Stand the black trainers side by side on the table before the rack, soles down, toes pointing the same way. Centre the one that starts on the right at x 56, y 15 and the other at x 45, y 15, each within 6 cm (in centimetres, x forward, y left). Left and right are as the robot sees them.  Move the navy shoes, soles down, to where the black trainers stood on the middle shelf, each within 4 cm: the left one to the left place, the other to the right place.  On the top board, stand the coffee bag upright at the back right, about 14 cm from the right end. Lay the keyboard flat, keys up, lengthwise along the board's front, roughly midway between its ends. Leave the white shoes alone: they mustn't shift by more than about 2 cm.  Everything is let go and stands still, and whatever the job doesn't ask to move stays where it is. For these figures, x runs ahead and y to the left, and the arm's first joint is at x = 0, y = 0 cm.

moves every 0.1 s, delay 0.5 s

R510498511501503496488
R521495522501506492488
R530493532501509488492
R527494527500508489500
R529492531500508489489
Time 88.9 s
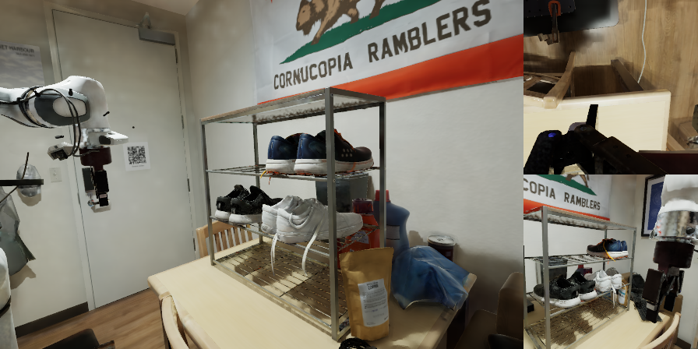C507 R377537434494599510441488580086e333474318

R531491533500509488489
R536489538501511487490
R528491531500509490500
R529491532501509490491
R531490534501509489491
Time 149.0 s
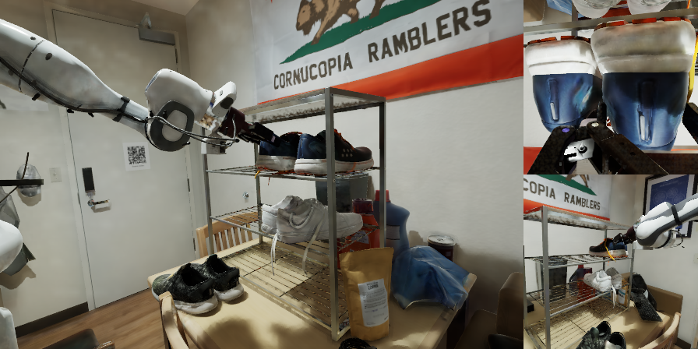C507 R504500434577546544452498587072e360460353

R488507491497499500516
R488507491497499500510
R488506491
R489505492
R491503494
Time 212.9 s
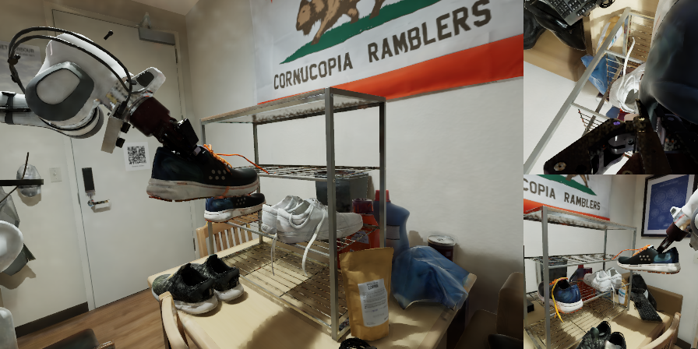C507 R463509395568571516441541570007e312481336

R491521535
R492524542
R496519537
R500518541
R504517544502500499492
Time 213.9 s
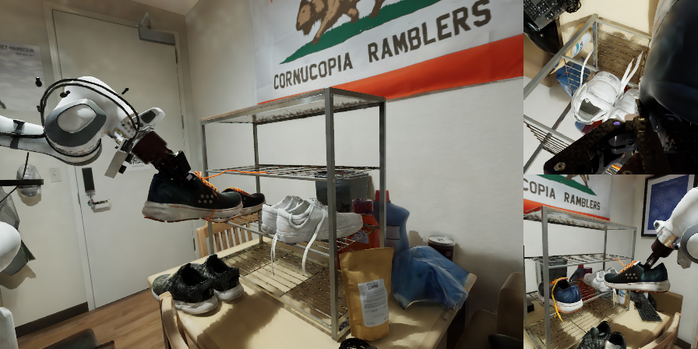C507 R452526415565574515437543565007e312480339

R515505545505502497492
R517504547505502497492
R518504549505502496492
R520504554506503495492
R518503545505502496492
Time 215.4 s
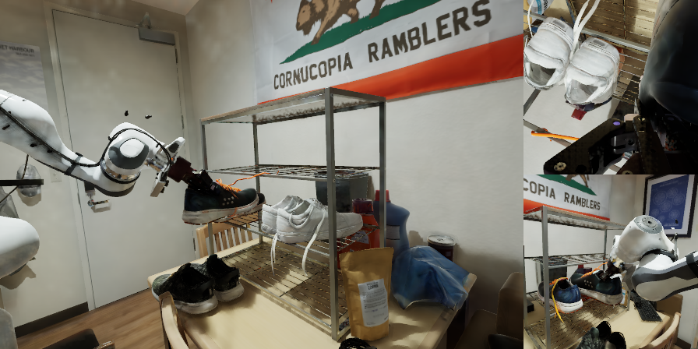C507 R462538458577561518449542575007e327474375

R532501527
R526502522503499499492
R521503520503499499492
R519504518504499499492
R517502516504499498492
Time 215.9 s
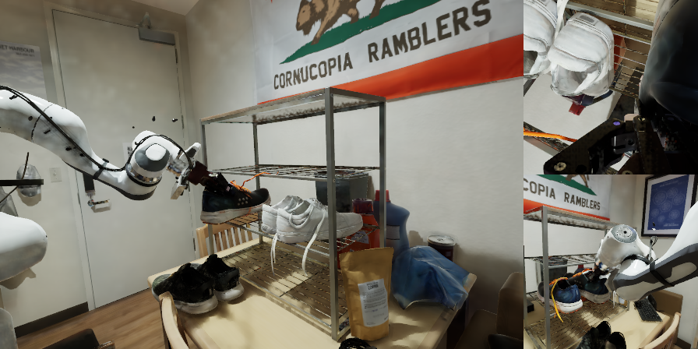C507 R472542468579559517451543576007e335475388

R515500514503500498492
R514499512503500498492
R513499512503500498492
R512500511503500498492
R513500511503500498492
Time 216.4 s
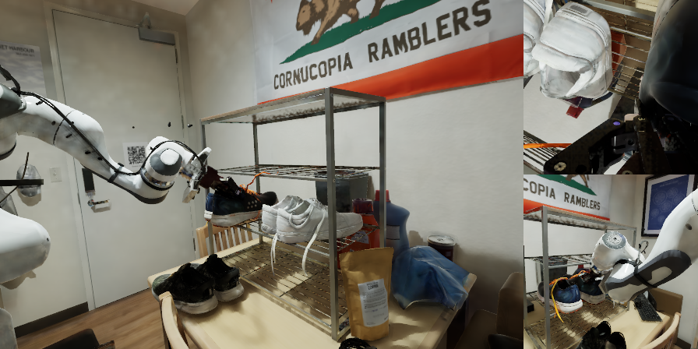C507 R479547472579559517452543576007e342477395

R512498511503499498492
R511495511503499498492
R510494510503499498492
R510494510503500498492
R509494510503500498492
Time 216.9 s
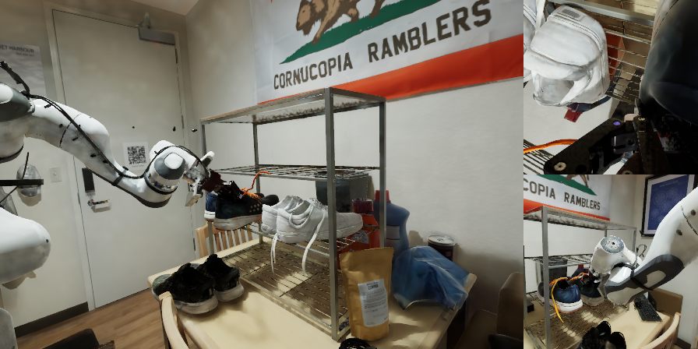C507 R481550473579560516452542577007e344478397

R509494510503500498492
R509494510
R509494508
R507494506
R503495503
R500496502
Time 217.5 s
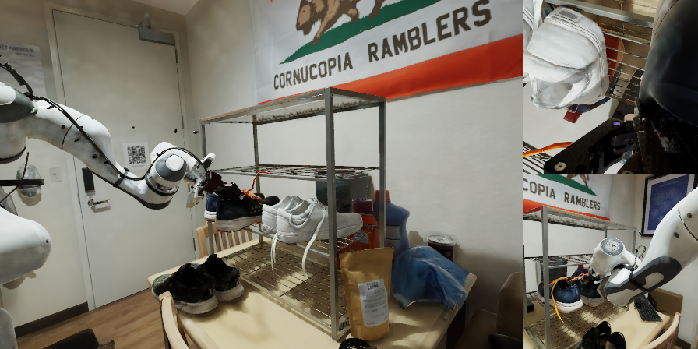C507 R481551473579559517452542577007e345479398

R498498501
R498500500
R498500499
R498501499
R498501499
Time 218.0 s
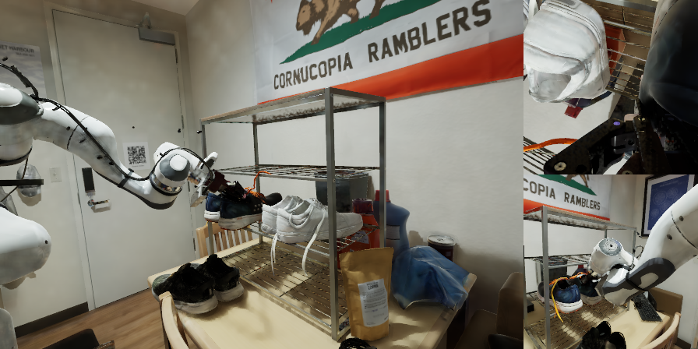C507 R484550475580558518453541578007e346480400

R498501499
R498501498
R499501498
R499501498
R500501497
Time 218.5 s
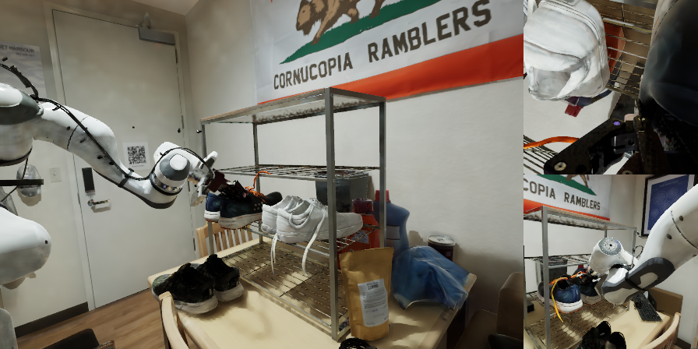C507 R484549476580557518453541578007e346480400

R500501497
R504501495
R508501494
R508500495499499500535
R507499496499499500535
R505499498499499500532
R504501499499498501524
R502503500499498501515
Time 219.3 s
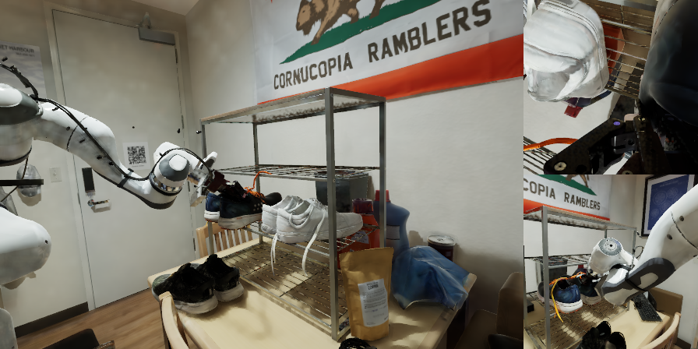C507 R484550475580558518453541578007e346480400

R501504501499498501506
R501504501
R500504501
R500504501
R499503501
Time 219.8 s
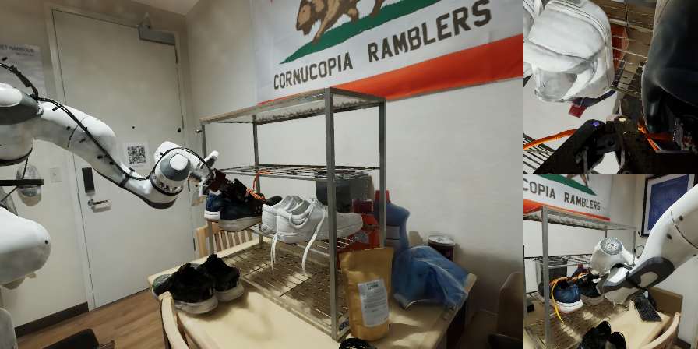C507 R485549474580557518454541579039e346480400

R499502501
hold
hold
R491494496
R482487491499501500500
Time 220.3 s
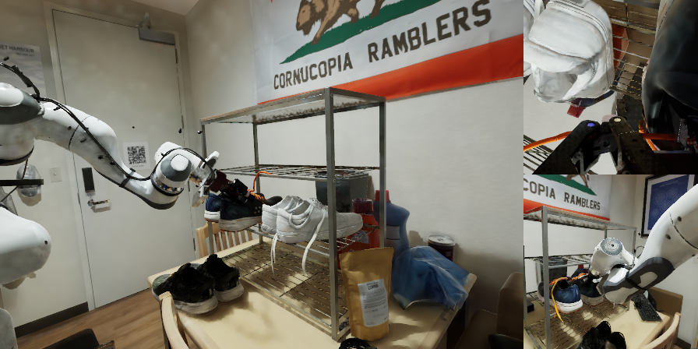C507 R486549474580558518453541578042e347479400

R471480486
R463477481498502501500
R453475478497502504500
R448472477497502506500
R441469478497501509500
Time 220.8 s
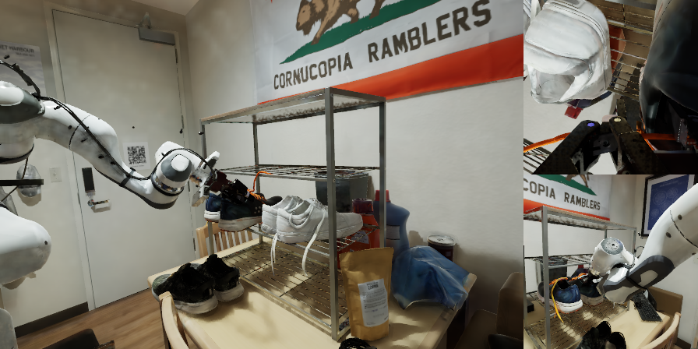C507 R485549474579558519452540578042e347478399

R436467479498501511500
R452478484499501509500
R469489488499501506500
R486499489499501504500
R496502489499502503500
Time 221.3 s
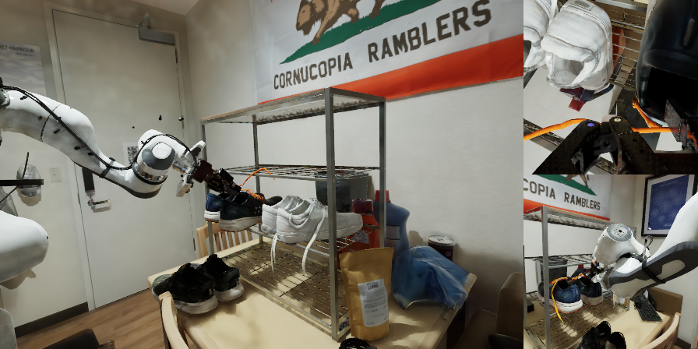C507 R470537470578560518451541577042e336475387

R498501490500502502500
R497500492
R495499494
R495499496
R496498497
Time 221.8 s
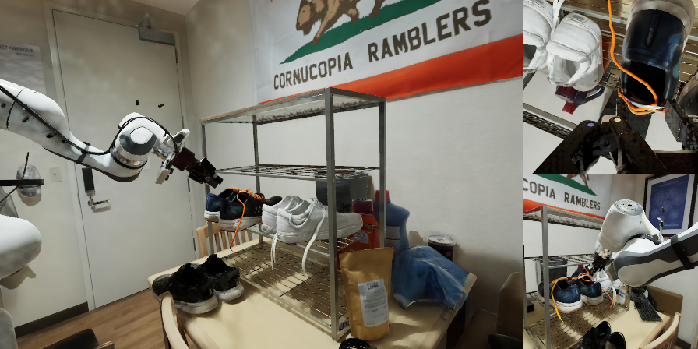C507 R459531468574565518447539576042e330472375

R499498498
R501498498
R501499498
R501499499
hold
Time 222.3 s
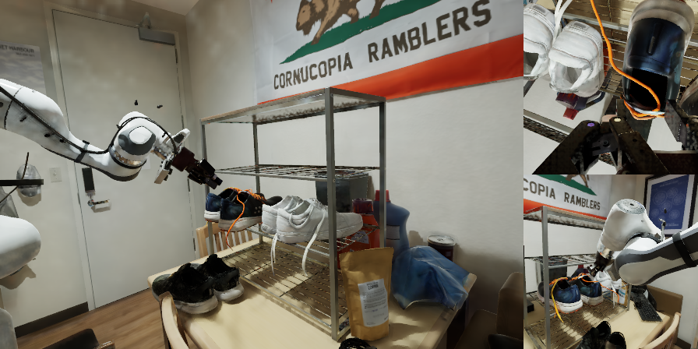C507 R458532466572567518447537576042e330472374

hold
hold
hold
hold
R499510490504501502500
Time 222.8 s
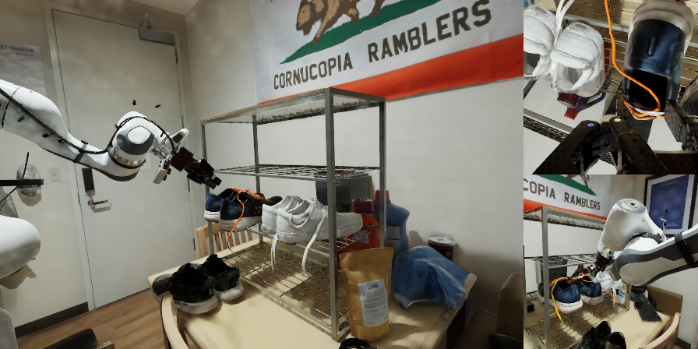C507 R458532466573566517448538577042e329472374

R496520479508501504500
R494524474510500504500
R491531473512499505500
R488536474512498506500
R489535478511498506500
R488540485511497507500
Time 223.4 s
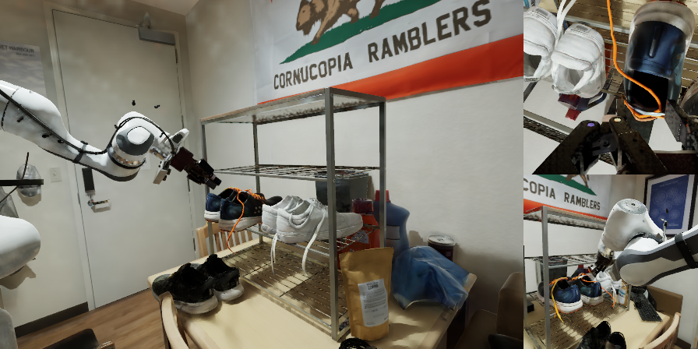C507 R458533465572567517448536578042e329472373

R487544491513497508500
R488545496512497508500
R491535511516496506500
R495523526520495504500
R503511537519495501500
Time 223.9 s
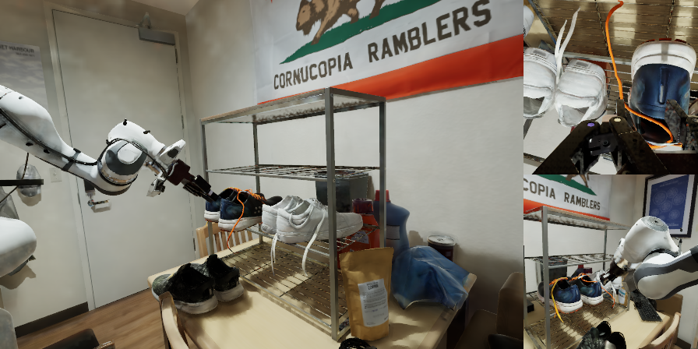C507 R456543454569569524448523582042e328470367

R510506541516496499500
R511503533512498499500
R514500530508499500500
R514498528506499501500
R510497524505499501500
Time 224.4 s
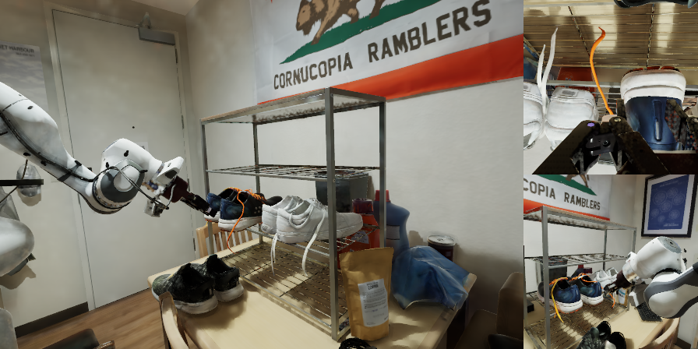C507 R454554453565566537445508583042e336467365

R509494523505499501500
R508492521504499502500
R507491519504499502500
R508489519503499502500
R509488519503499502500
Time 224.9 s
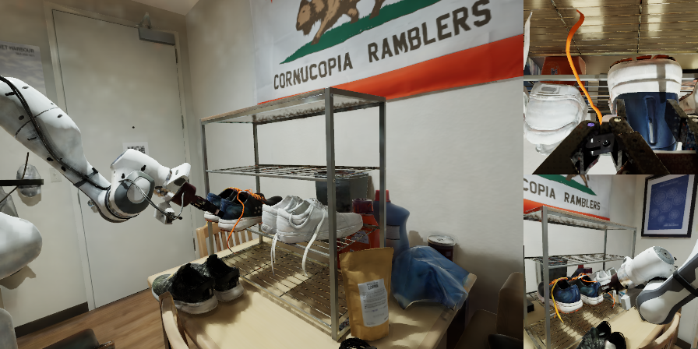C507 R460556461566561543443503582042e345466374

R509491516501499503500
R509495513500499503500
R506497512
R504498511
R504498510
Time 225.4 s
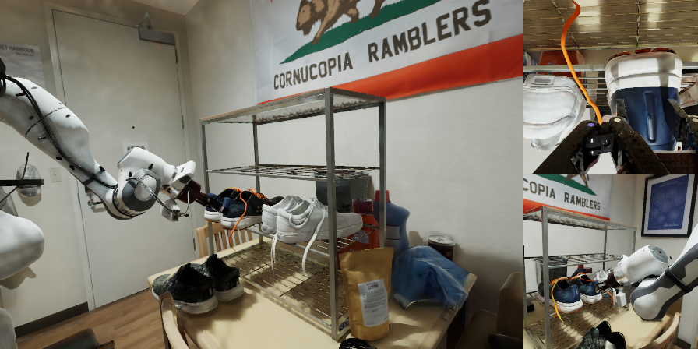C507 R463554464567560544444502583042e348466376

R504498509
R504498509
R504498509
R504498509
R504498509
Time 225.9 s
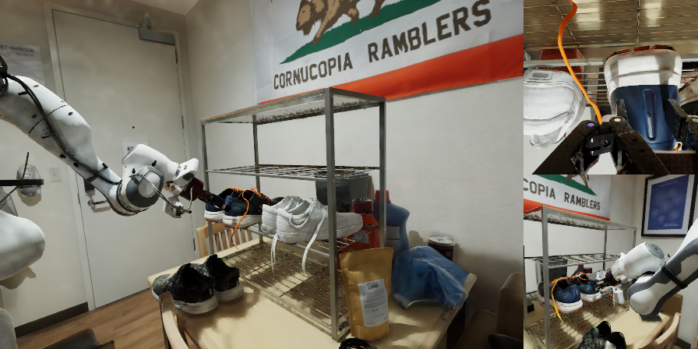C507 R464553465566561543444501583042e348466375

R504498509
R504498509
R504498509
R504498509
R504498509
R496489500500499501500
R488481491499500501500
R498482480499504505500
R507488472499508509500
R517495466500510511505
R523498464500510512505
R526499466501509512500
R517500480501505510500
R517503483501504511500
R518507482501504512500
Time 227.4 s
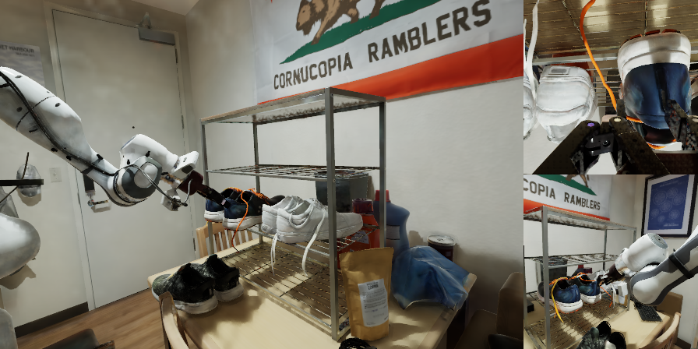C507 R466548458566565539449499586042e346464370

R522510477502505514500
R519509483502504512500
R521511483502503512505
R523513483503503512505
R526514479503503513500
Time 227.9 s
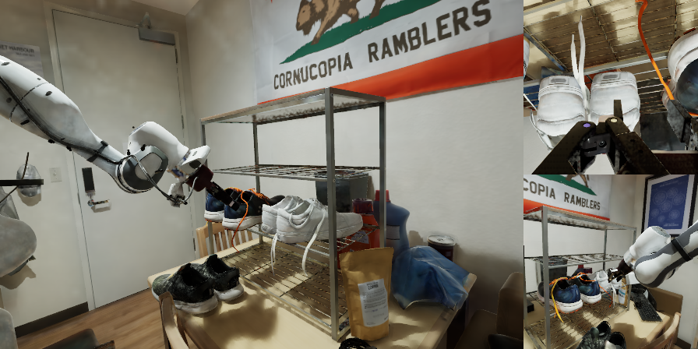C507 R475547443562572531462494592047e348463364

R522512485503502510500
R525513485504502510500
R526514485504501510500
R530516480505502511500
R525514486504501509500
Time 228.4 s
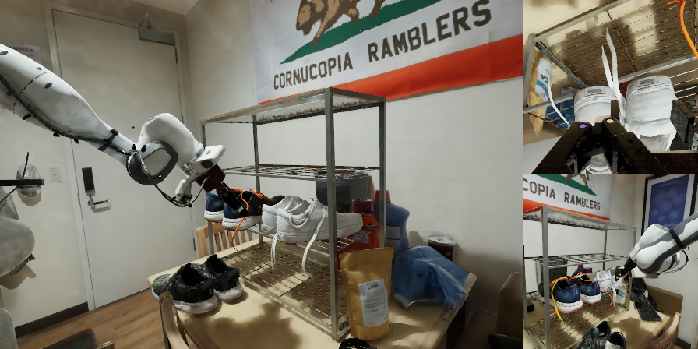C507 R483548432555578528470488595052e353461361

R528515486504501509500
R529517485505500509500
R532518482506501509500
R528516486505500508500
R529519485505500508500
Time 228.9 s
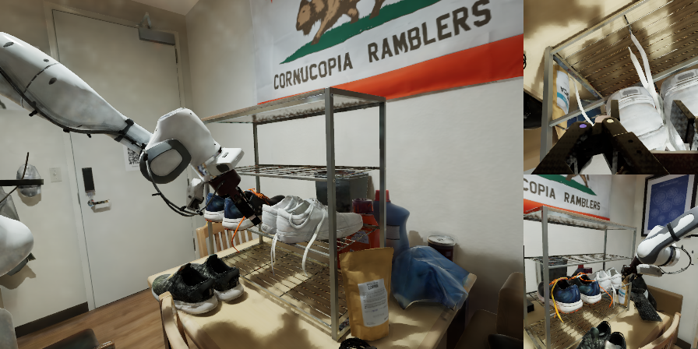C507 R493551420548583529477480595052e362460358

R530520484506500508500
R533522479506501508500
R528520484505500507500
R529522481505500507500
R529524479506500507500
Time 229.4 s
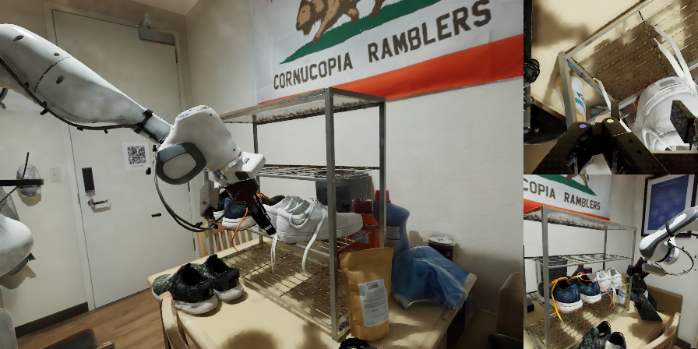C507 R502555410542585532482473595052e371460357

R532526474507501508500
R527523479505501507500
R528525477505501507500
R528526477506500506500
R530529473508500507500
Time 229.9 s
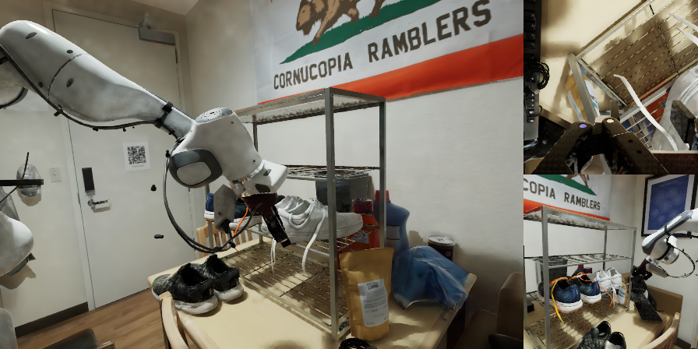C507 R509559402538585537486465593052e379461355

R525526478506500506500
R526528475506501506500
R526530475507501506500
R528532472509501506500
R524528476507500505500
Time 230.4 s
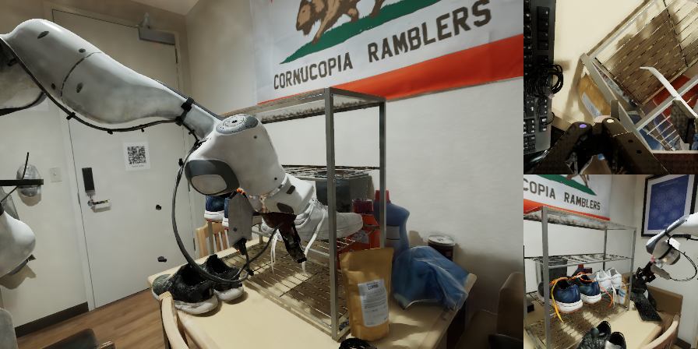C507 R518565391533584544491456589052e389464353

R525530474507500505500
R525532473507501505500
R526534470509501506500
R522531476507501505500
R523533474507500505500
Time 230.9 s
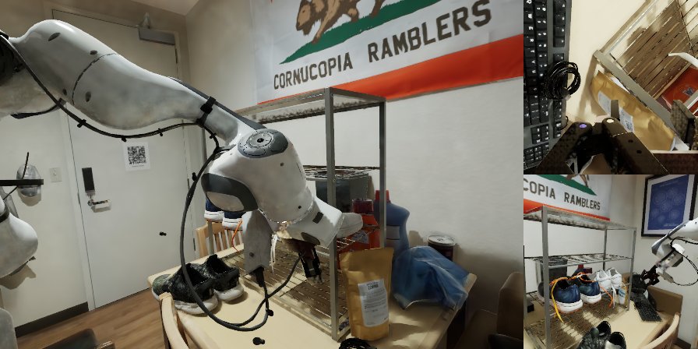C507 R524570381530581550495449586052e398467351

R524535474508501505500
R526537471509501505500
R522534476507501504500
R523536474507501504500
R524538474507501504500
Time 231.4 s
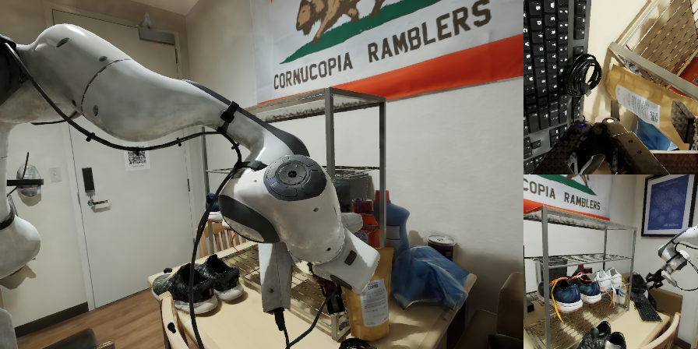C507 R531578369528577558499440580052e409473345

R526540471508501504500
R522536477507501504500
R522538477507501504500
R521537479506501504500
R520536481506500503500
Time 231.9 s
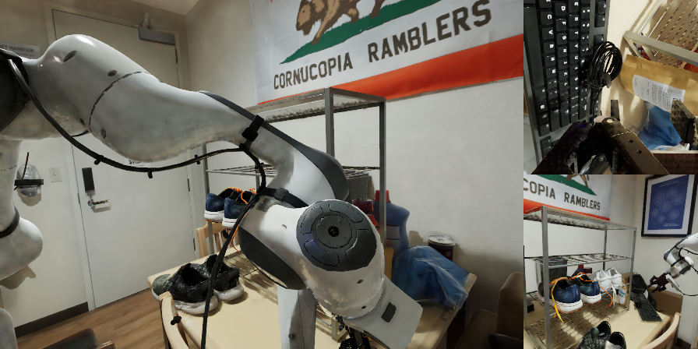C507 R537584360527572564502433574052e417479340

R518534483505500503500
R515532485505500503500
R511527491503500503500
R508525492503500503500
R506522493503500504500
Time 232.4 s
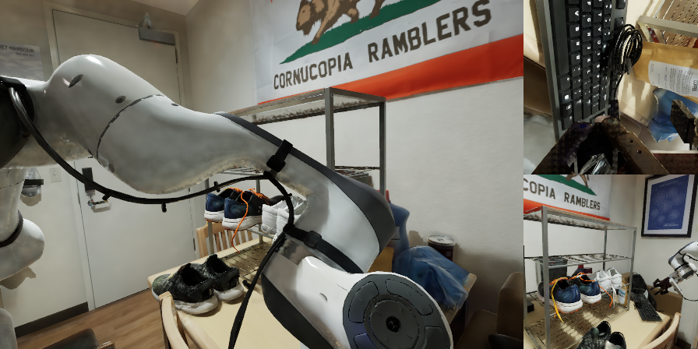C507 R544592350528566570504426567052e425489333

R504521493503500504500
R504522492503501504500
R503523492504501504500
R503523492504501504500
R502522493503500504500
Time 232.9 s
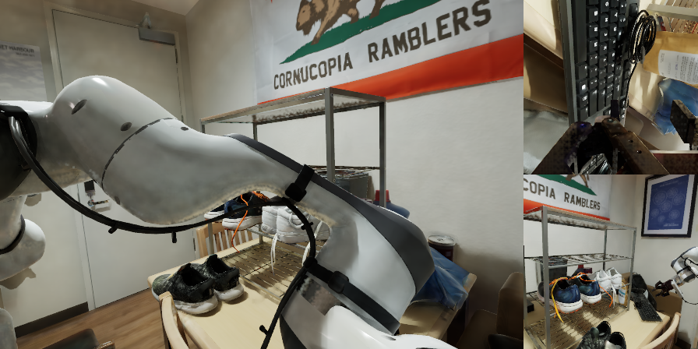C507 R547596345528562573505423564052e430496329

R502521496502500504500
R501520499501500504500
R501519501501500504500
R500518502500500504500
R500518502500500504500
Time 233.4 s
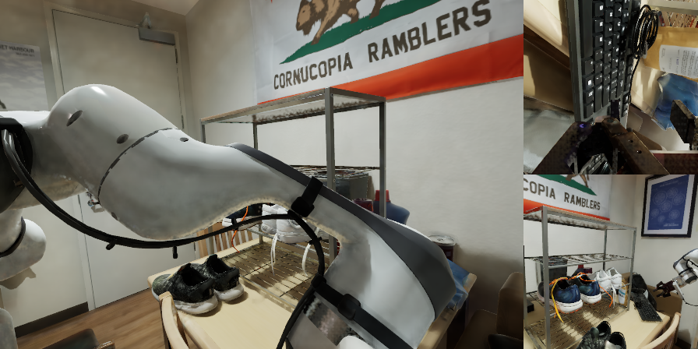C507 R548597342529559575506421560052e431499327

R499518502500500504500
R499517502500500504500
R500513502500500503500
R501507501
hold
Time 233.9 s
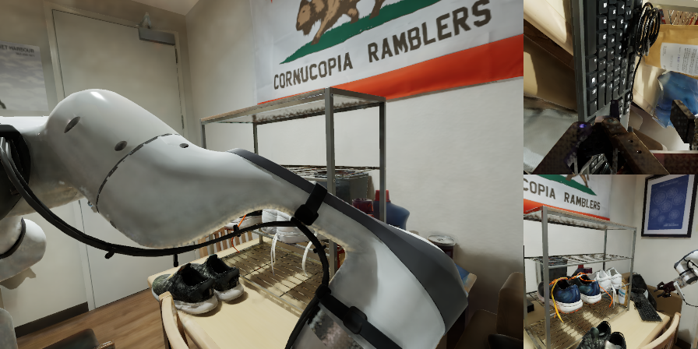C507 R549598341529559576506420560052e432501326

R500498500
R498497499
R497498499
R496499499
R497499499
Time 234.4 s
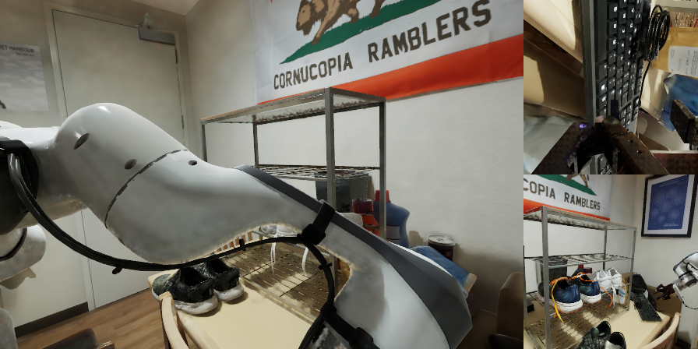C507 R549603342528559576508420559052e433504325

R497499499
R497499500
R497499501
R498499501
R498499501
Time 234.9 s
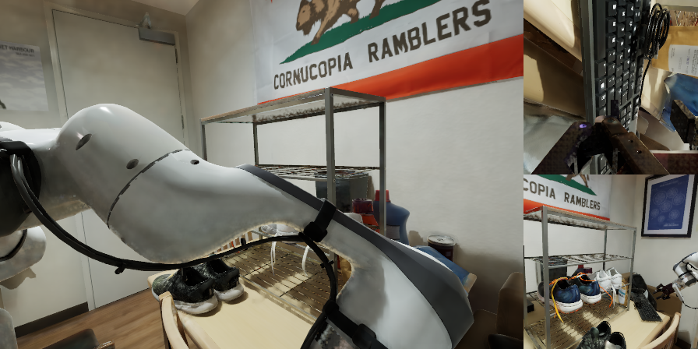C507 R549603341527559576508420559052e433504325

R497499501
R497500500
R497500500
hold
hold
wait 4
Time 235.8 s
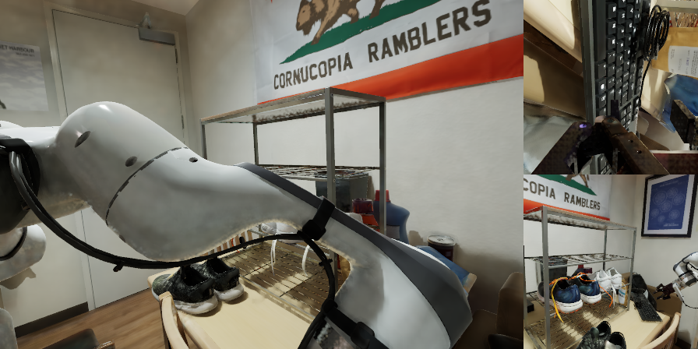C507 R549602341527559576509420560052e433503325

R504510499508501499500
R507519497516502499500
R511529495524503498500
R516537492528503496500
R522542489530504494500
R525543488531505492500
R524537492531505492500
R522530496531504492500
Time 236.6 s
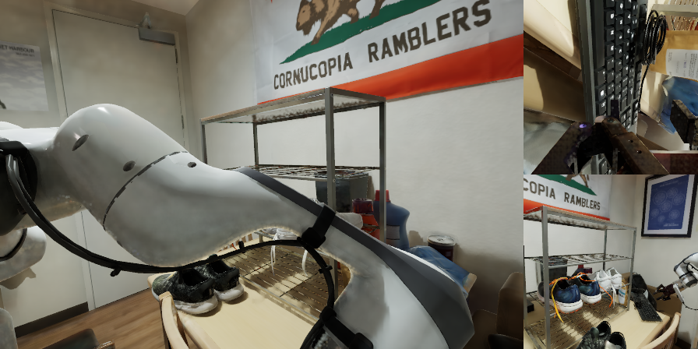C507 R547605342526554580511416553052e434508323

R519522507523503493500
R518515515515502494500
R517509519508502496500
R516501515505501496500
R516498512503502496500
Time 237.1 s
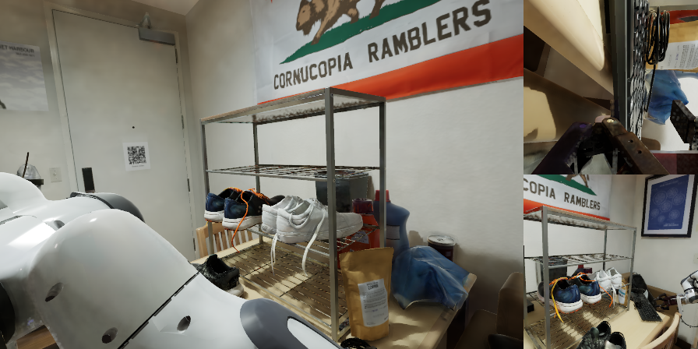C507 R548618341530526592511404524052e437529314

R516498509502503496500
R516500507501503496500
R516502506501504497500
R516503505501504496500
R514503505501504496500
